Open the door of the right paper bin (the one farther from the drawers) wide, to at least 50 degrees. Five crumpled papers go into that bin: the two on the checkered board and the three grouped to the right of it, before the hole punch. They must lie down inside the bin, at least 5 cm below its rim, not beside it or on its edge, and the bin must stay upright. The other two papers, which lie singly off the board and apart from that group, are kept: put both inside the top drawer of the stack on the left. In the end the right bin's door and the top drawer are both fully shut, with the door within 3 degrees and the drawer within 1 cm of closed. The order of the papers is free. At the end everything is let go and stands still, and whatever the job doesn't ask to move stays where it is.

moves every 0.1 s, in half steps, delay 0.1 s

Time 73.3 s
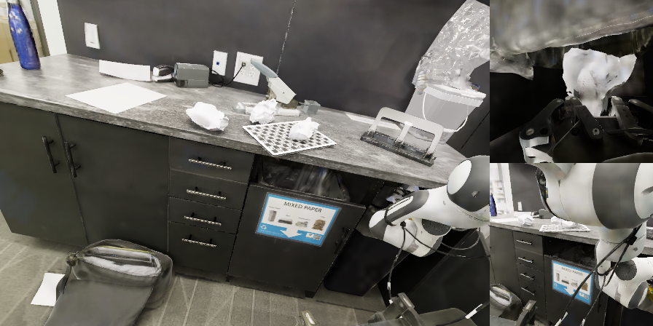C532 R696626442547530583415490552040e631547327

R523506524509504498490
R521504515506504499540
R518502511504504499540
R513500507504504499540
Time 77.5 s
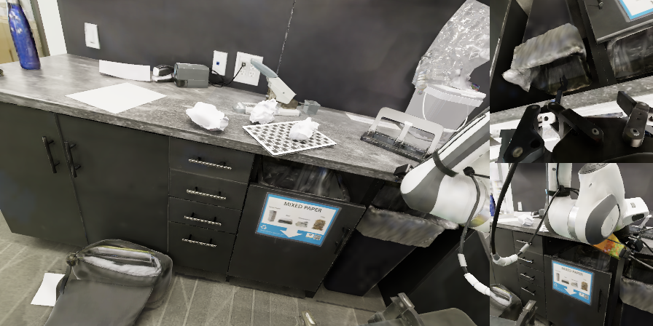C532 R649591402524571566412488545089e615466307

R338366533485500529500
R334382546484500531500
R338406566482502533500
R345422586479502534500
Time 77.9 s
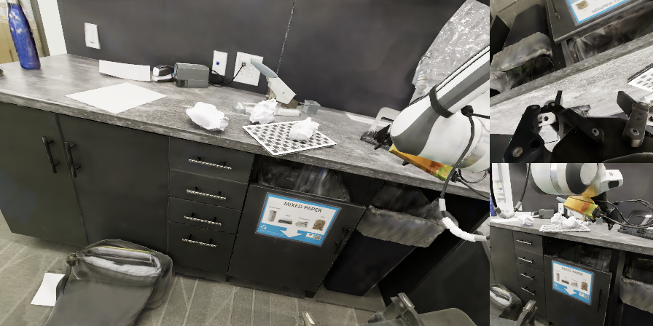C532 R624572410512579561412479544089e601453293

R348440607476504531500
R355450623472506530500
R366462630470510522500
R376472637470512513500
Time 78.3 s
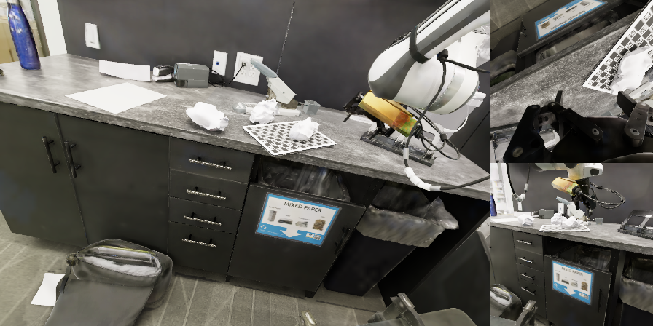C532 R597561424498587549416472545089e595452292

R400484626476514506500
R416492616479514501500
R444498594484514496500
R463498575489514495500
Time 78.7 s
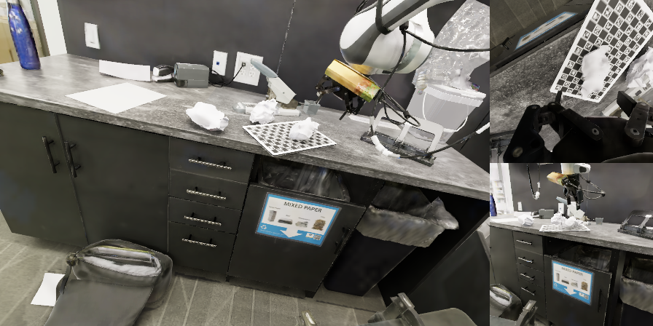C532 R580557437494592538418474550089e592458302

R487500552493512494500
R504500534497512495500
R513500522499510496500
R518500512499510496500
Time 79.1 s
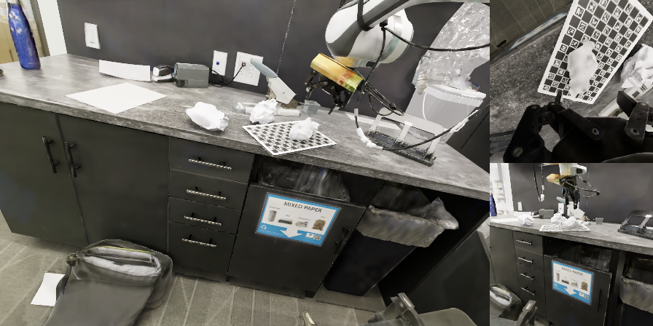C532 R573557445496594534419477553089e590463309

R517498508499508496500
R515498508500508498500
R509498506500506498500
R505500503
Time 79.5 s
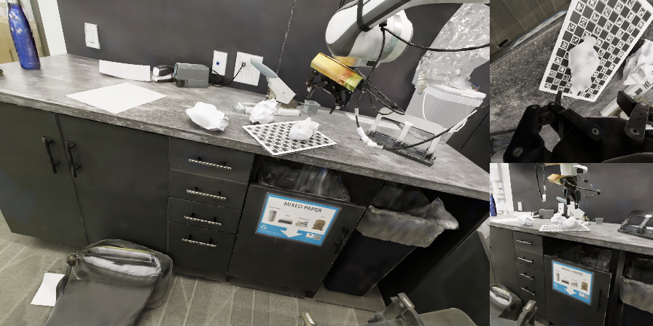C532 R575557446497594534420478555089e589464310

hold
hold
hold
hold
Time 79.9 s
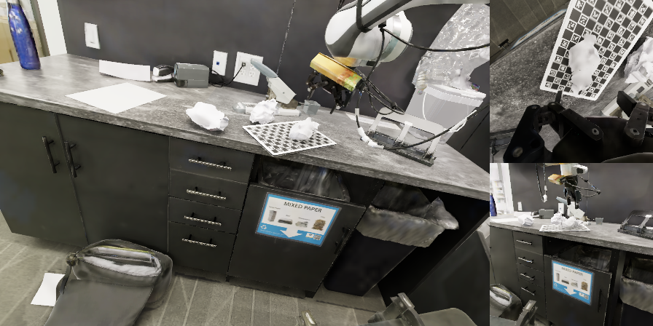C532 R575557447498594534421478557089e589464310

hold
R501520506
R501540513
R501568523
R500588535
R498588541
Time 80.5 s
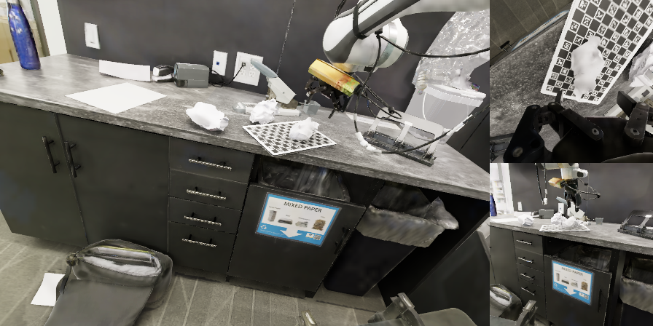C532 R575563447499595532420479557089e589466313

R496584542
R496566540
R495554536
R497530528
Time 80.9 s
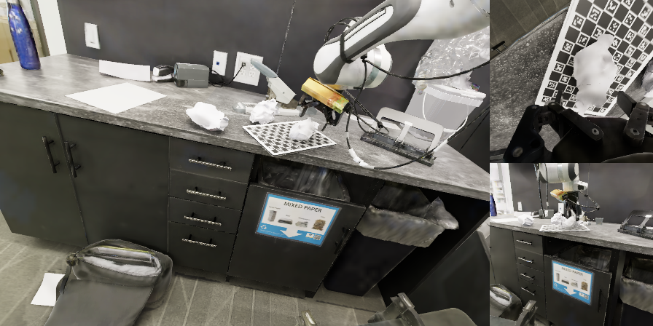C532 R575575450499595532420480557089e589472319

R499512522
R498500516
R499494512
R500496508504502501460
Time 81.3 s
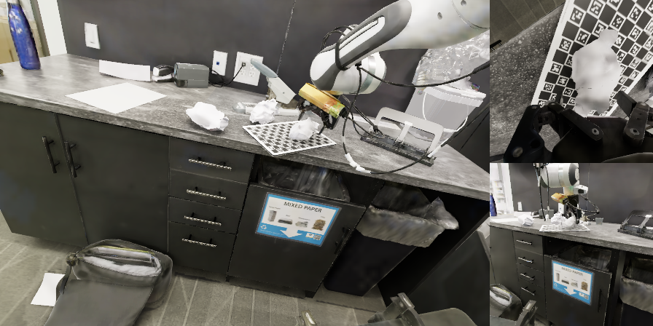C532 R575579453499595532420480557089e589476322

R501498506504502501460
R501500506504502501460
R499500504502500500460
R500502500502500500460
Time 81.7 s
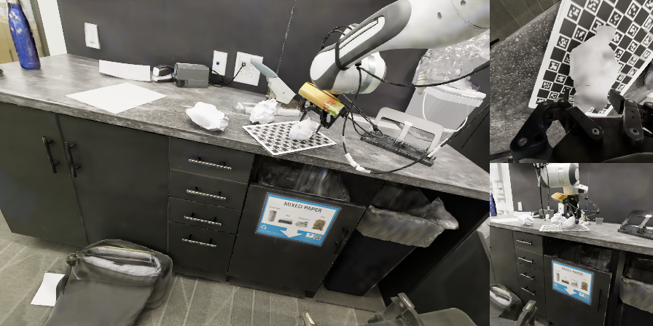C532 R575578454498594533421478557064e588476322

R500502500500500500460
R500500498500500500460
R501502496500500500460
R501502496500500500460
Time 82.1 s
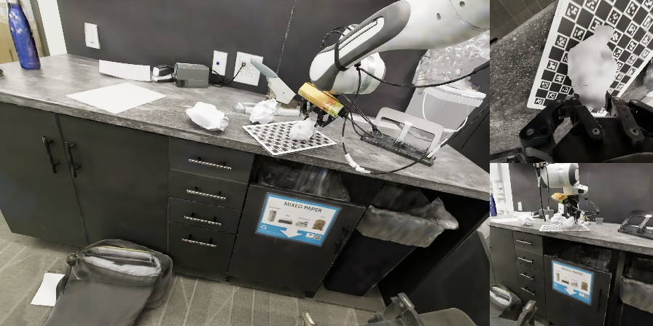C532 R575578454498594534421478557040e588476322

R503502497498500500461
R501502496498500500461
R501502496
R501502496
R501502496
R501502496
R501486496
R501472494
R501440494
R502408492
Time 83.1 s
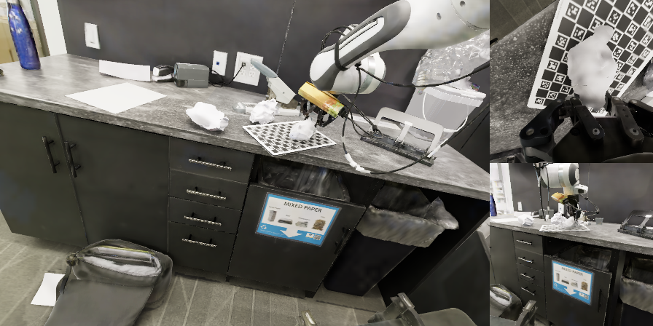C532 R575578454498594534421478557040e588475322

R500390492
R498386489
R497406487
R495426488
